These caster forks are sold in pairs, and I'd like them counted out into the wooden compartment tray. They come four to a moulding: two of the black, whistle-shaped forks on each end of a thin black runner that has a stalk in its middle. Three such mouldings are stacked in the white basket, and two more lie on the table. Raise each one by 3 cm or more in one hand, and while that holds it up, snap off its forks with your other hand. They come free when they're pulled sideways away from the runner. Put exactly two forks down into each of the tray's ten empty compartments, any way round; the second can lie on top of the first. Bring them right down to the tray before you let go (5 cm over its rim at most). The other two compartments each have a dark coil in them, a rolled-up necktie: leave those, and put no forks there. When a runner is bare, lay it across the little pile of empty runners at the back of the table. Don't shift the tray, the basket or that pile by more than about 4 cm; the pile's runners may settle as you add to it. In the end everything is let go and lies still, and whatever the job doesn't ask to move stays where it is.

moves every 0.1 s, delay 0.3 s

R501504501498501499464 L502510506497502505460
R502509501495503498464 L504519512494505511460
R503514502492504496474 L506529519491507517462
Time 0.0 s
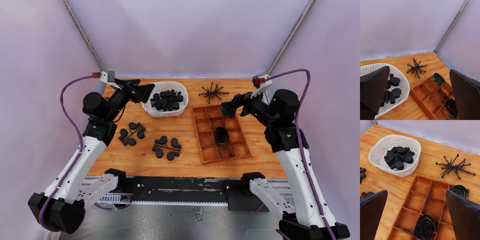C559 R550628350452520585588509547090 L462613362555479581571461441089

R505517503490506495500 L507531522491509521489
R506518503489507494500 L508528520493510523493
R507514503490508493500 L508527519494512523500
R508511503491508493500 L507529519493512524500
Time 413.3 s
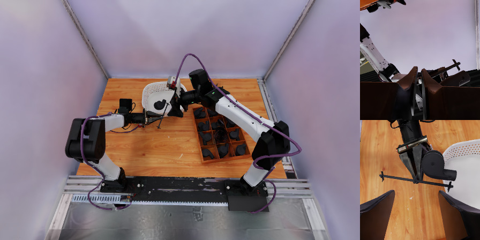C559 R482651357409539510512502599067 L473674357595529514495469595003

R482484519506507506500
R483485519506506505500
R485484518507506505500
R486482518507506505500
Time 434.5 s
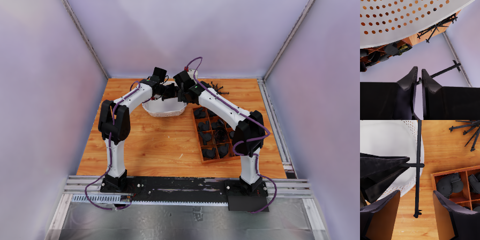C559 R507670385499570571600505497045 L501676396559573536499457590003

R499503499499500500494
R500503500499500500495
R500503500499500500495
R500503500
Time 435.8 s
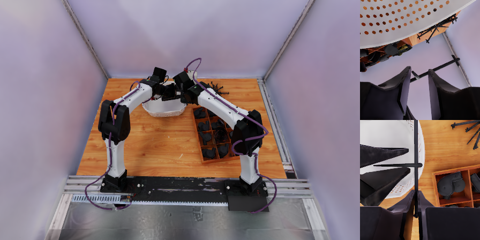C559 R507673385499572570600505497005 L501676396558573536498457590023

R517494502 L486501501
R532494503 L471503502
R534494503 L470504501
R540494511503500499496 L459503499
R540495517503499499496 L452499497
R539499522503497499496 L450496491
R529499518503497500496 L463496489
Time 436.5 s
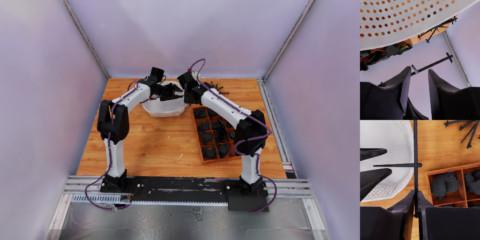C559 R513674386501573569600504495005 L497676397559573535498458591024

R528499520503497500496 L464497485499503501516
R526501521503496500496 L464499481498504501516
R530504525503496499496 L457501478496503501512
R526505522503497499496 L462502481497502502500
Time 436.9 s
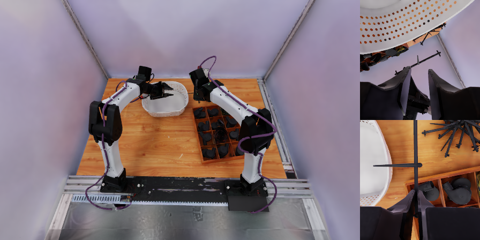C559 R525676391503573568600502493005 L484673399559571539495455589025

R527511523502497499496 L476503484497502502500
R525518525501496498496 L491506484497504501500
R528524528500496498496 L498509485496504501500
R525523524499497498496 L499510486496503501500
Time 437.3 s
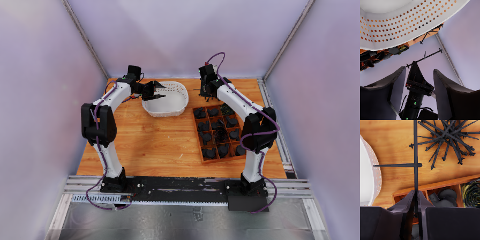C559 R534675397503571570600502493005 L473670397559571539495455589039

R526522525500497498496 L498510487496502501500
R523517527502496499496 L498510488496502501500
R523515531503495499496 L498508489497502501500
R521513529504496499496 L499503493
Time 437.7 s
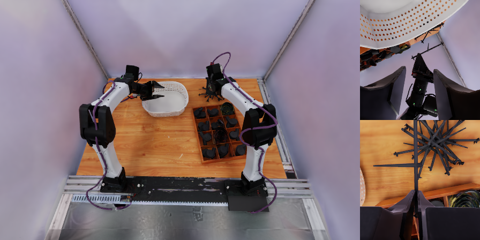C559 R543681403504573568600500493005 L472670396559571538497455589039

R515516523504497500496 L499500497
R507517517504497500496 L499498499
R502517514504497500496
R503521510502497500496
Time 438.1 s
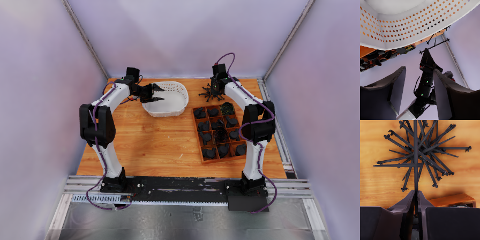C559 R551687409505574567600499494005 L472673393559573535499458591039

R505524507
R506524505
R506522504
R506521504
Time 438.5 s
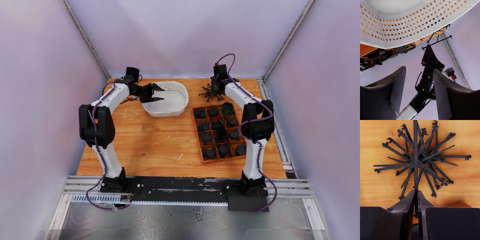C559 R551689412503572570600499496005 L472672393559573535499457590039

R505520504
R505520504
R505518503
R504516502
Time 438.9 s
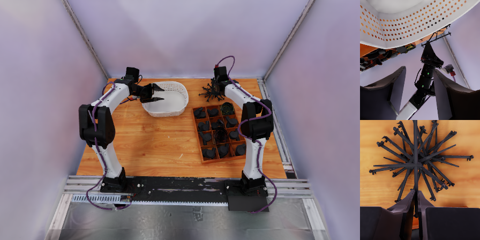C559 R552693413503572570600499496005 L472672393559573535499457590039

R504513501
R504512501
R504512500
R504512500
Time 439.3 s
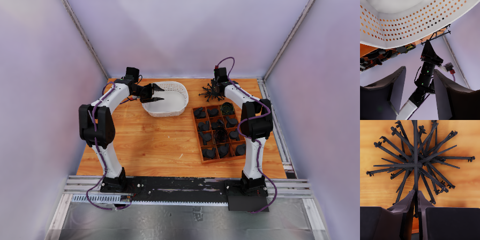C559 R553694414503572570600499496005 L472672393559573535499457590039

R503511500
R501507501
R500503501
hold
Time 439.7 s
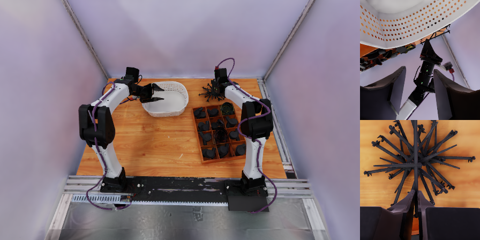C559 R553696413503572570600499497005 L472672393559573535499457590039

hold
hold
R500504500
R500509500
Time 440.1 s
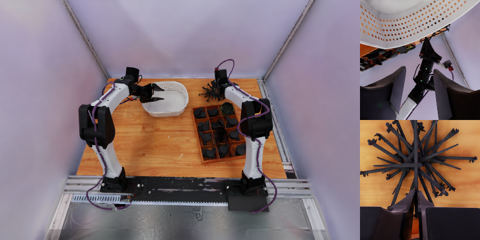C559 R554698414502572570600499498005 L472672393559573535499457590039

R500508500500500500516
R500507500500500500516
R500504500500500500514
hold
hold
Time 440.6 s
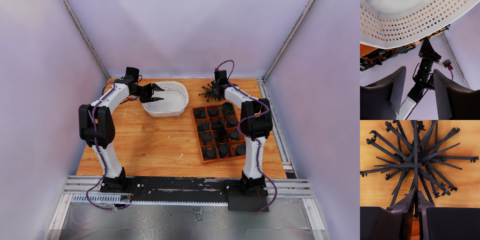C559 R554699414502572570600499498012 L472672393559573535499457590039

hold
hold
hold
hold
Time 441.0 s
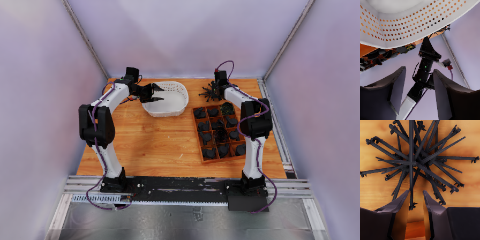C559 R554700414502571570600499498020 L472672393559573535499457590039

R500486499
R500471498
R500454487
R499437476
R498428460
R497432467504500500500
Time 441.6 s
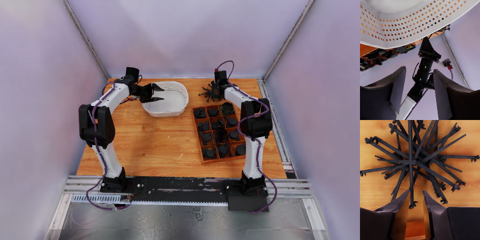C559 R554699413502572569600499498020 L472672393559573535499457590039

R497437458504501500500
R496460470
R496481473
R497487484
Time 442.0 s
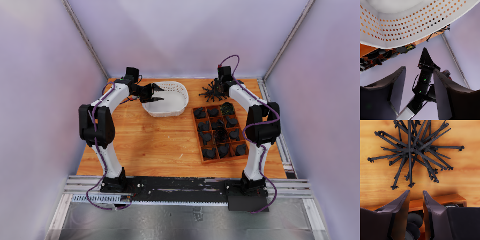C559 R555685406502572570600499498020 L472672393559573535499457590039

R500488489
R500487491
R499486492
R499485493
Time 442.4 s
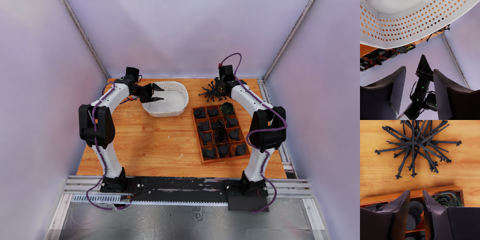C559 R554681401502572570600499499020 L472672393559572535499457590039

R499486495
R500489498
R501496500
R500503501
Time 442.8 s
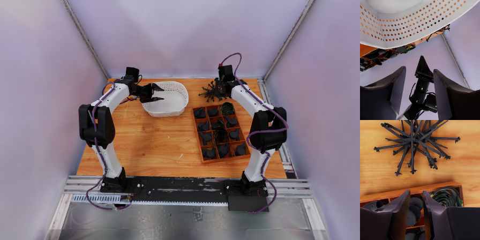C559 R554679399503572569600498497020 L472672393559572535499457590039

R500504501
R500504501
R500504502
R499504502
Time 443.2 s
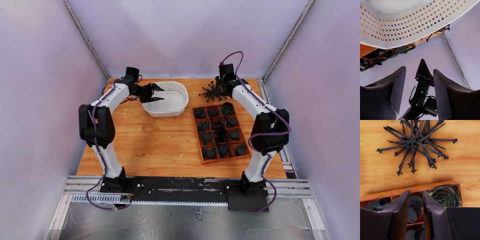C559 R554676399504571570600498496020 L472672393559572535499457590039

R500503502
R500503501
R500503501
R499503501
R500503501
R500503501
R500503501
R499503501
R499503501
R499502501
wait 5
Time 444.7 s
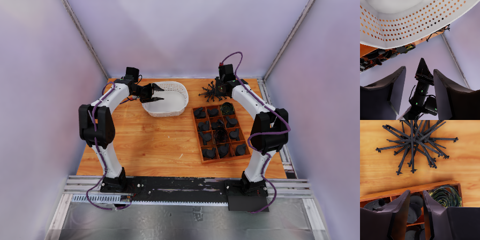C559 R554677399504572570600498496020 L472672393559572535499457590039

hold
hold
hold
hold
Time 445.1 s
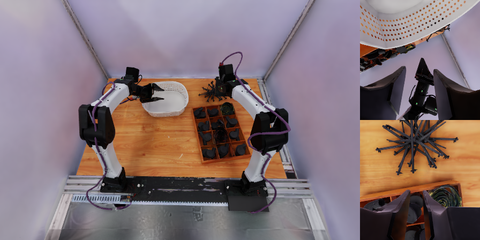C559 R554677399504572570600498496020 L472672393559572535499457590039

hold
hold
hold
hold
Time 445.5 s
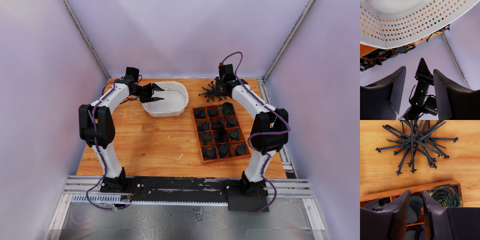C559 R554677399504572570600498496020 L472672393559572535499457590039

hold
hold
hold
hold
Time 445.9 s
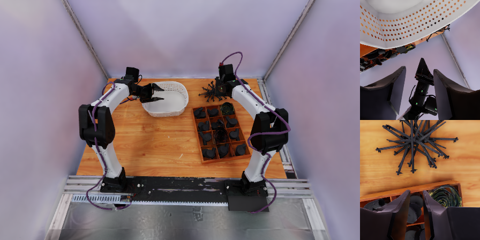C559 R554677399504572570600498496020 L472672393559572535499457590039

done
